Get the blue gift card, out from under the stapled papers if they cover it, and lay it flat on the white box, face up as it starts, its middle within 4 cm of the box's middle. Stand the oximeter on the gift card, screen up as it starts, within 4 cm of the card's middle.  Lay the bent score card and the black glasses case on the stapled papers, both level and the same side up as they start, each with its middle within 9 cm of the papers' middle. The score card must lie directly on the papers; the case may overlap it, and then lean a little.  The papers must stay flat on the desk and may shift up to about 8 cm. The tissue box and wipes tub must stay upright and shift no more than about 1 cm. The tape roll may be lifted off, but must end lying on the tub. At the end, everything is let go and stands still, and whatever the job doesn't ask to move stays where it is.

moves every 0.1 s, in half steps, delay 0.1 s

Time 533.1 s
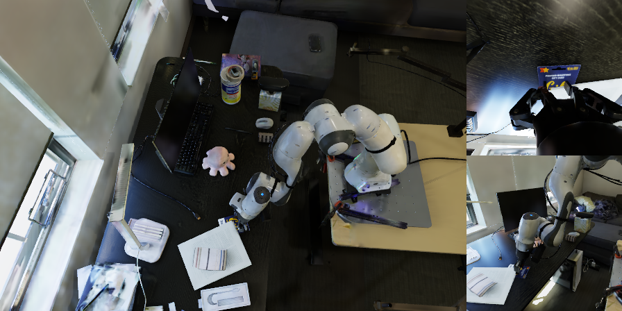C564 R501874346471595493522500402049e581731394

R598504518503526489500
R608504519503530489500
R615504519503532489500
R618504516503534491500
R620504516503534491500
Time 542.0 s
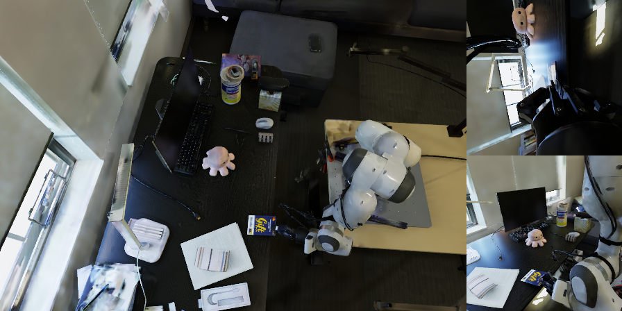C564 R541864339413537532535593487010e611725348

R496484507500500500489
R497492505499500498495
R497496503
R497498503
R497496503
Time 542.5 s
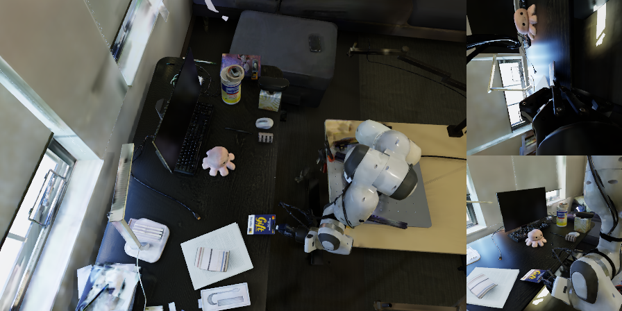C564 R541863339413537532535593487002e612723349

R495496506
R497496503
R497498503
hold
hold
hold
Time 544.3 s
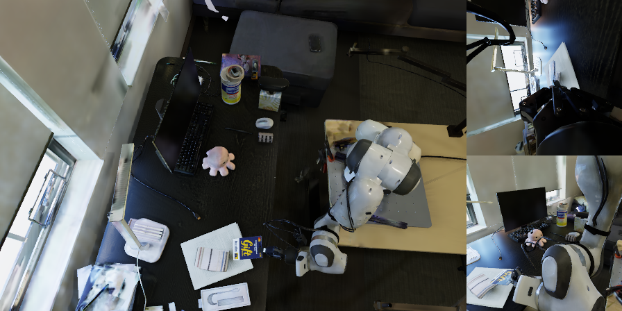C564 R522845308409537521536593491002e613721351

R407538338502488501497
R405538341500488500497
R406538343500488500497
R418546362500490500497
R428554380500494500497
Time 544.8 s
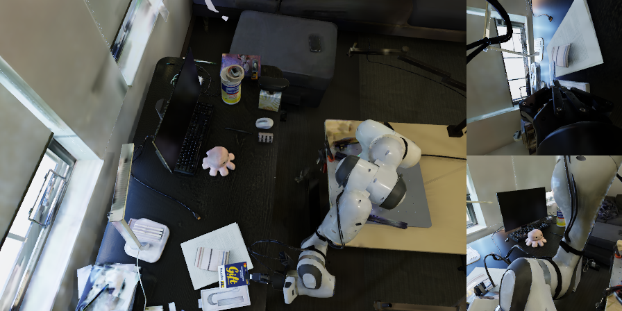C564 R507845281408536513536593496002e607734344

R443572402
R454588418
R467588441
R479584458
R487564472
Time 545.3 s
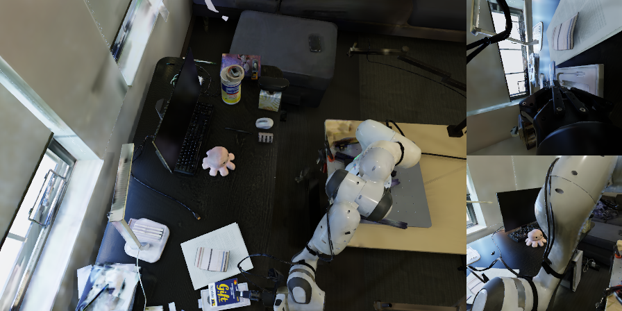C564 R498852267407535510535594498002e602750339

R492546481
R496534487
R501528489
R501528491
R502526493
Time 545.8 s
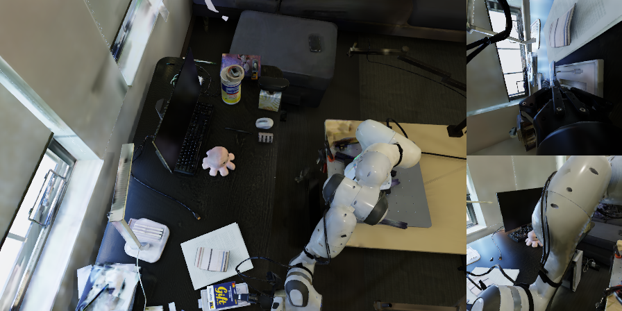C564 R497856265407536511536593497002e601757338

R501518496
R499508498
hold
R501496502
R501496504
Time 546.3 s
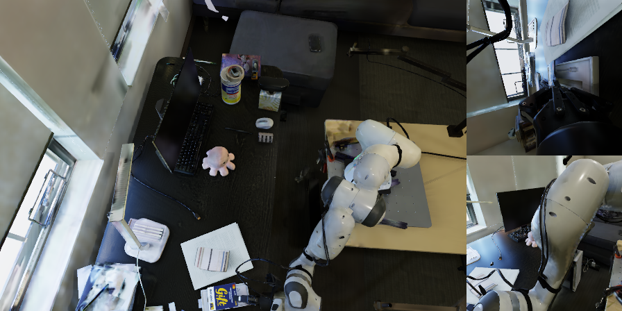C564 R496859263408537511536593496002e601760337

R502496506
R502496506
R502496506
R502496506
R503496503
R503496503
R503498503
R503498503
R503498503
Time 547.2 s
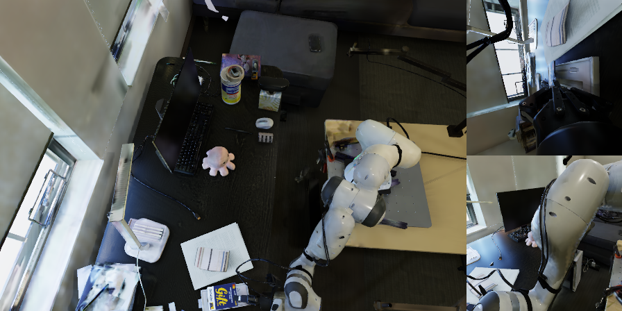C564 R497859264407536512536593496002e601760337

hold
R502496501
R502496499
R502496499
R500496500499498496517
R498498501498500492517
R498500501498500488536
R496504501497498484527
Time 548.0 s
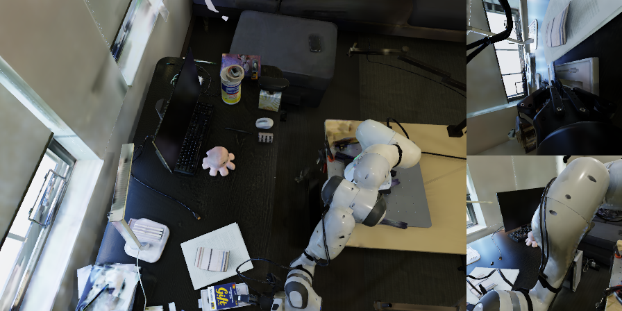C564 R497858264408537512537593496021e601758338

R498508499497498482535
R499510496496496480526
R515512493496496474517
R531512491494496468509
R543502491494498466500
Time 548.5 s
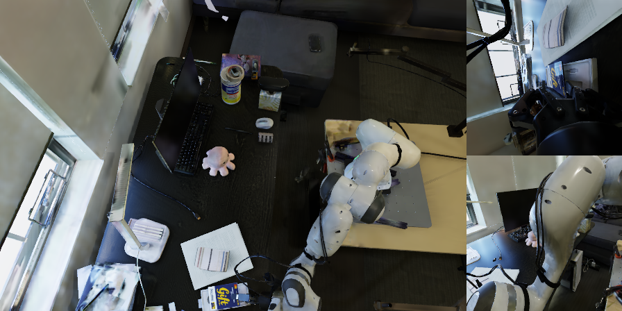C564 R498859264413547512547588495056e599755340

R548490492493500464500
R546456494493508469500
R545428497493514471500
R539414498493516477500
R535412504496518480500
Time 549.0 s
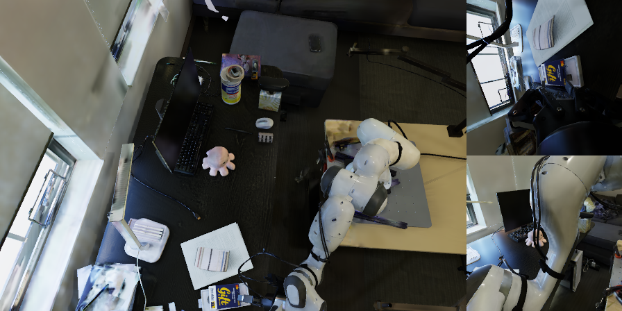C564 R506852263423562515561579489056e599747343

R524444509498514488500
R512474511500508492500
R504500511
R497512511
R494510508
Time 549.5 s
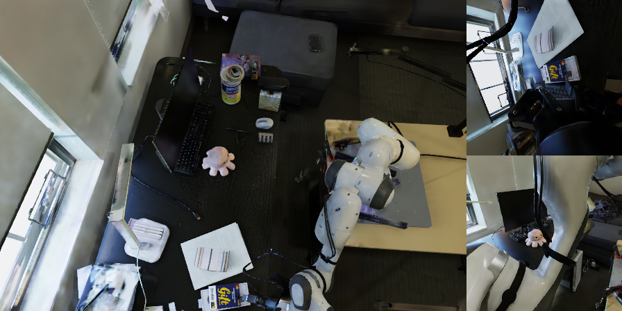C564 R510842263428567519565575484056e600740345

R493506504
R494504500
R495504497
R496502495
R498502494
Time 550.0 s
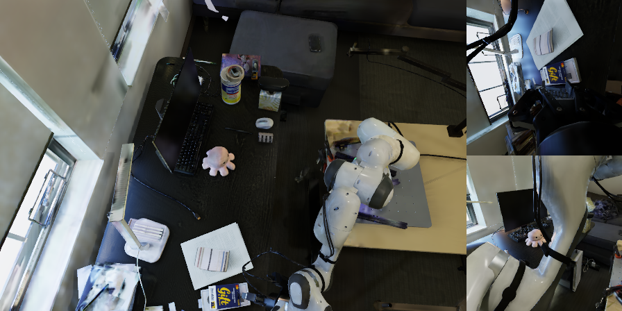C564 R510843264428567519565574483056e600740346

R498502494
R496502495
R496502495
R496502495
R496504495
R497504497
R499504496
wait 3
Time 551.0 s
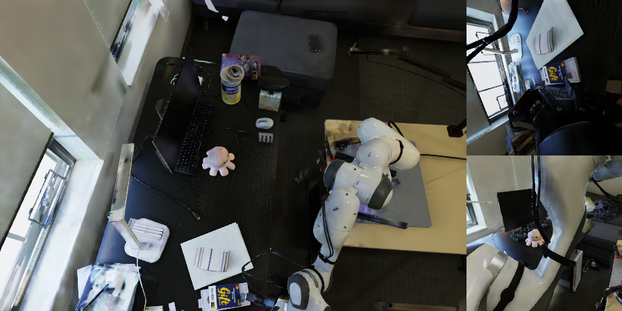C564 R509843264429567519565574483056e600740346

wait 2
R504490528501504496505
R506480555501510489505
R511460605502520480500
R518440647503526474500
R526428682503530470500
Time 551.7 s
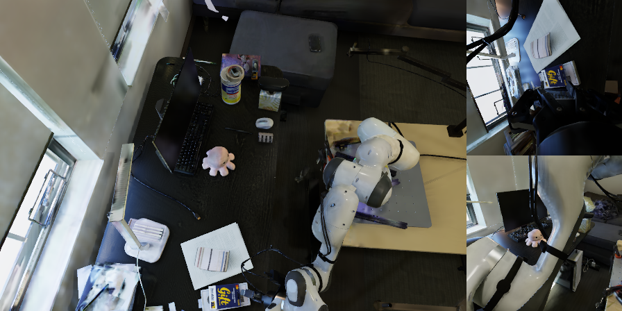C564 R509842271436573524570568477060e599736350

R535424703505530467500
R545434714501532468510
R552444718497532470510
R556456717493532471508
R559466712489530472500
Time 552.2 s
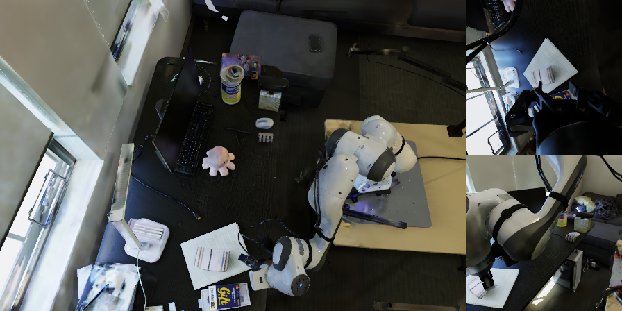C564 R510832304460585533576551460071e600719367

R558472710488530474500
R558474710486532475500
R557476708483532480500
R556476704481530485500
R558476702478530490500
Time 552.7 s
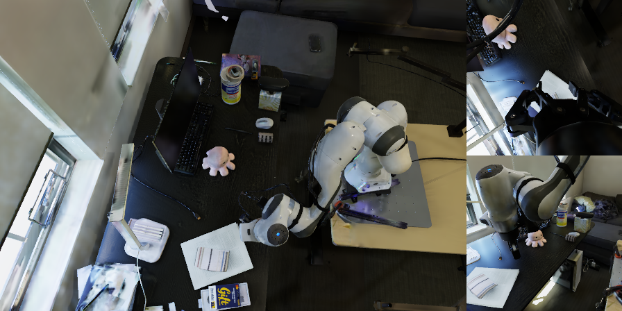C564 R514829340482594529573532440071e608706384

R558476702479532492500
R560476701479532494509
R558476698477532494509
R555480672483528499507
R551482646486524502500
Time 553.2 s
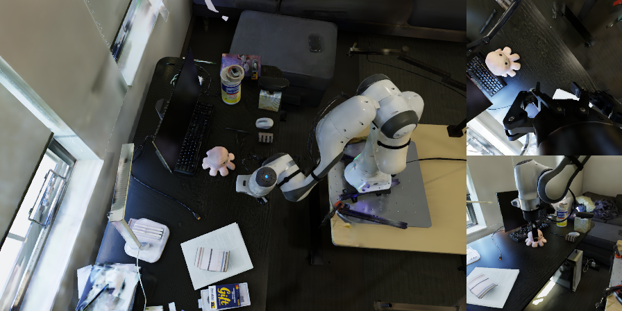C564 R519825374493598516561517423080e619698395

R548488611490520503500
R545492585492516502500
R547492599490518503500
R547492619489520504500
R556492654488528508500
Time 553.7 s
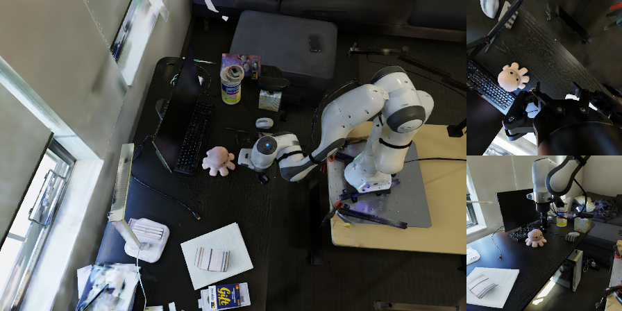C564 R522823391493599510553512416080e626696398

R563492677487536512500
R569492686486540515500
R575492684486540517500
R575494678486538517509
R574494674486538517509
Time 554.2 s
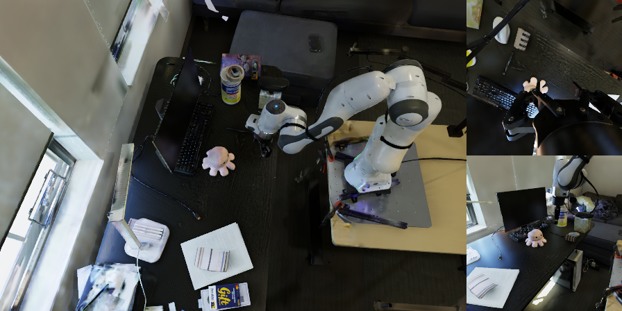C564 R528822427486599501530505405081e633694403

R573496670488540516507
R570496669490540516500
R564498656494538514500
R558500643496536514500
R548502609499528511500
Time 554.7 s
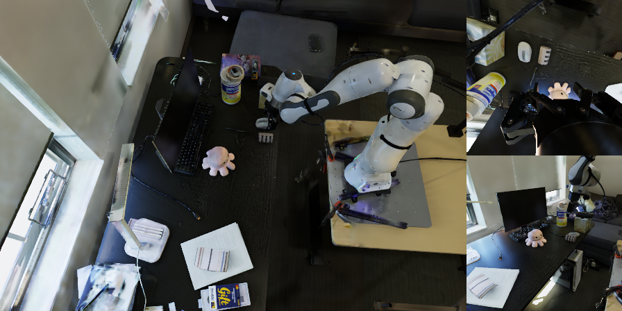C564 R537820458477597499509501400088e636693408

R536506585499524509500
R532510584500524508500
R530510598499526511500
R538516631501526510500
R546520657500526508500
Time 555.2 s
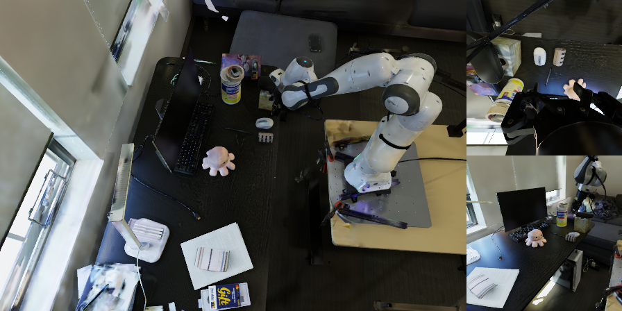C564 R543819476469595503493500400088e635694411

R548526676499520504500
R545532683501512502500
R542538679498506499500
R538544672495502497500
R530542648493500498500
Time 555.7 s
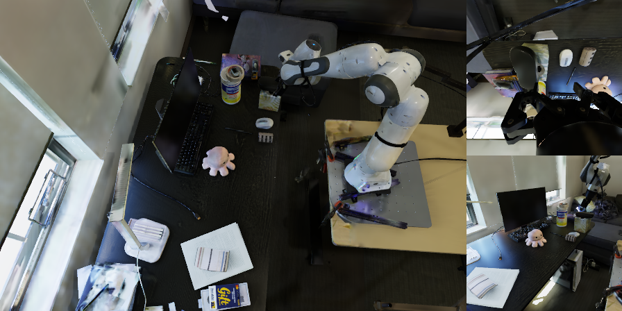C564 R551821509465593508483503401088e628698421

R523538625493500498500
R513528578493500498500
R505518538493500498500
R503510510494502500500
R503506497494502500500
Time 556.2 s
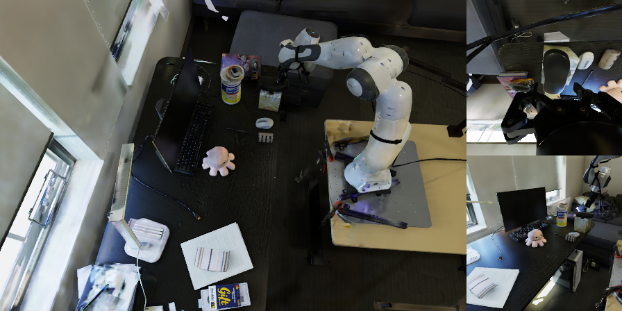C564 R554826528466594508484503401088e620705432

R508504491494502500500
R510504491494502500500
R510504493
R509502495
R508500498
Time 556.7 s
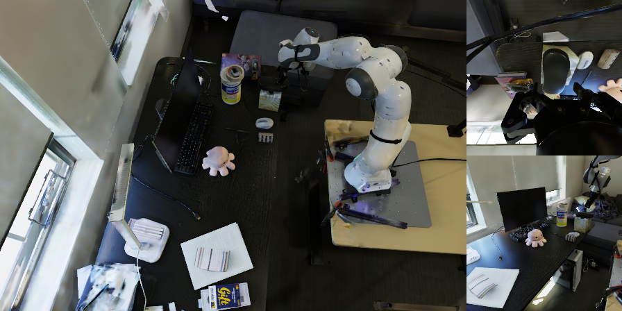C564 R554827528466594506484500401088e620705433

R506500498
hold
hold
hold
hold
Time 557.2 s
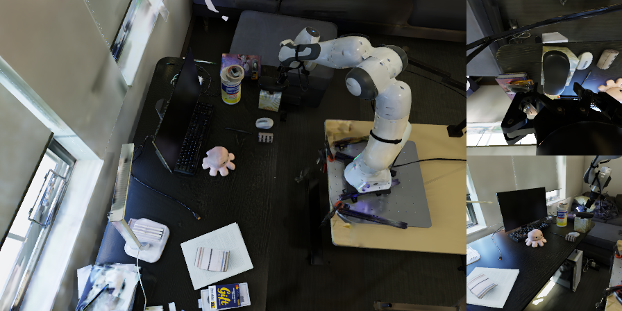C564 R555827528466594506483500401088e620705433

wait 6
R496514493500498500500
R493528490500496500500
R485542492
R482556501
R481564512
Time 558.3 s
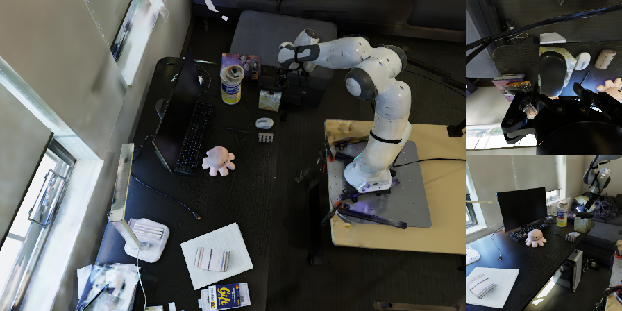C564 R553830525466594503483497401088e619706434

R479568521506498500500
R480564525508498500500
R480558525508498500500
R484548517
R487542512
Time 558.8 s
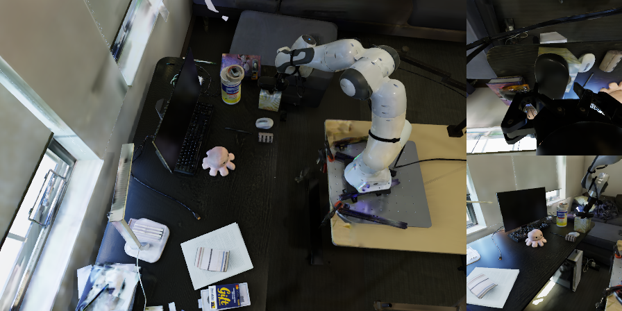C564 R552837525466594504483498401088e616709436

R489526520506498500500
R491514524507498502500
R491508526507498502500
R492508521506498500500
R496508514
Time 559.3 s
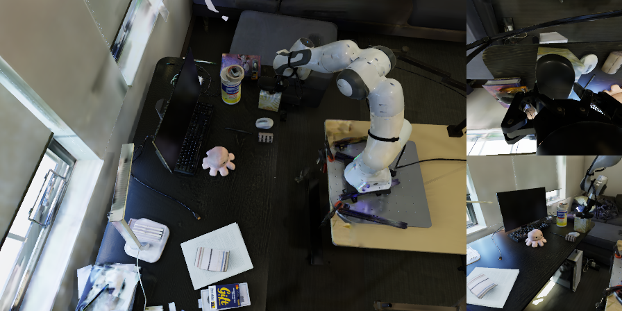C564 R551841525466594504484499401088e614711438

R496506507
hold
hold
hold
R501496498
